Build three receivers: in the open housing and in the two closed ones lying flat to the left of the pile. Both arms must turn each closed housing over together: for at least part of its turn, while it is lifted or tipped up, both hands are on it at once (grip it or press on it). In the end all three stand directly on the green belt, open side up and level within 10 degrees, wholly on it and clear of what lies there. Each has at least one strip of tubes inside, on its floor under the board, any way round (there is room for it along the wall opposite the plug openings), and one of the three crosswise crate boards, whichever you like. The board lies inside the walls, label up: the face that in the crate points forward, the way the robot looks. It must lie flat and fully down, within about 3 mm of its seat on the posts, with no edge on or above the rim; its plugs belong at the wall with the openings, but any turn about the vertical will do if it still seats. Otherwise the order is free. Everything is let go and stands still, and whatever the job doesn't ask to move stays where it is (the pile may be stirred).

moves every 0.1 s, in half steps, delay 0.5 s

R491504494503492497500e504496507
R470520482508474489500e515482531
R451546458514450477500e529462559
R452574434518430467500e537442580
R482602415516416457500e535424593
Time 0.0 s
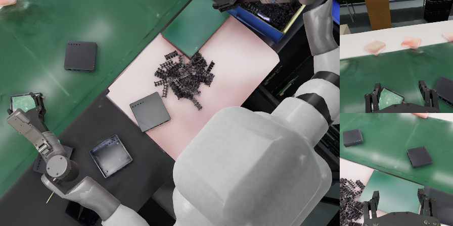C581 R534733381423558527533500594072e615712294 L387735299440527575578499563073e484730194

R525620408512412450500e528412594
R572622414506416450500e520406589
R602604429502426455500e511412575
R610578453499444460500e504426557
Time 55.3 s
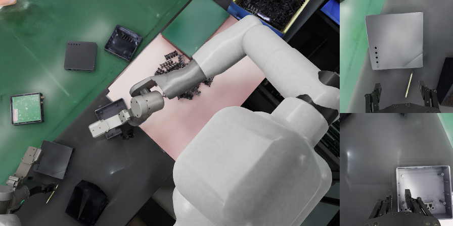C581 R453780280457588481456499590024e548702334 L392775239505598517596500473072e432678168

hold
hold
hold
hold
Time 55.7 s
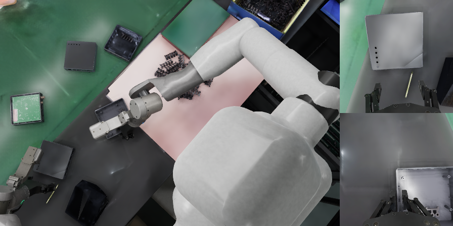C581 R453784280457588480456499590002e547702333 L392775239505598517596500473072e432678168

hold
hold
hold
R500460500
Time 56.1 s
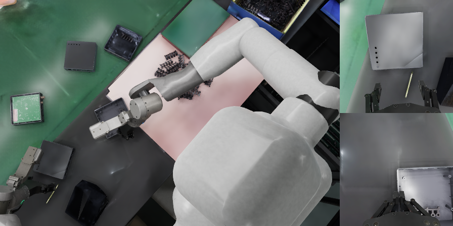C581 R454783280458589480456499590002e547702333 L392775239505598517596500473072e432678168

R500420500
R490436502
R492476503e495484511
R499498504e494488509
R497498506
R497498503
R497498503
hold
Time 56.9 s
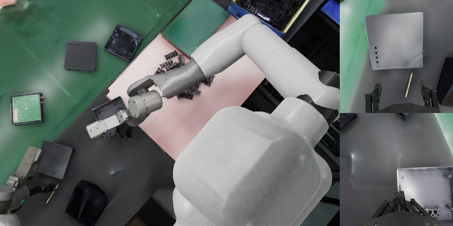C581 R453774279458588479456500590002e547700335 L392775239505598517596500473072e432678168

hold
hold
hold
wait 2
R506492528500510500499 L497526503499502501500
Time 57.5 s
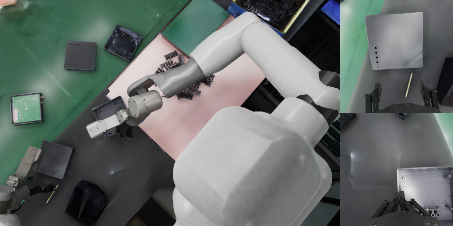C581 R453774280458588480456499590002e548699336 L392775239505598517596500473072e432679168

R512484556500520500499 L494550503
R512486551500518500499 L500548500
R513486549499510501499e523476525 L501536496
R516484558499508499499e525462535 L500532500
R514484569503508500499 L503532500
R512484562501508501499 L504520507
R514484566500508500499 L506510511
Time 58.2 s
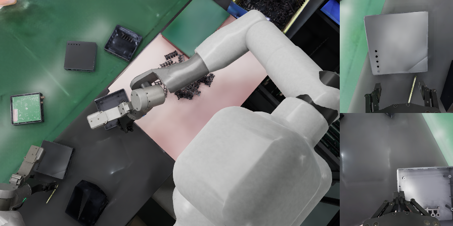C581 R454772288455588485465498594002e552698338 L392781239504598517596500472072e431681170

R511484563500508500499e523460525 L506506514
R512484565500506500499e522458527 L499504518500512500500
R515486570500504500499 L495502523500524500500
R512486568501506501499 L493500524500522500500
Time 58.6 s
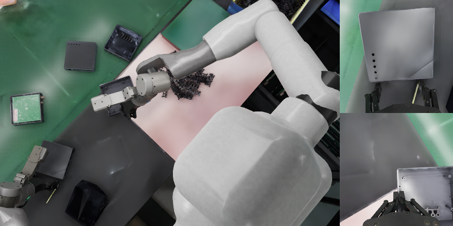C581 R458769300455588487470499595002e557693343 L392786240505598517596500472072e431683173

R514488566503506500499 L495500526500522500500
R515490568500506500499 L496500527500524500500
R514490566500506500499 L498498525500522500500
R517492569501506499499 L499498524500522500500
